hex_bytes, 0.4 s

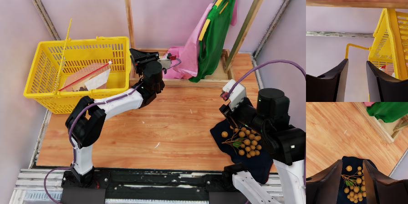R 243 638 349, -41 52 74, 70 -34 63, 35. L -91 662 622, -35 -2 94, 0 100 2, 33. Camera 971, -1 86 51, 100 1 0

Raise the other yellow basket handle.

8008008008008008009A17F28E480981580E7F8A42
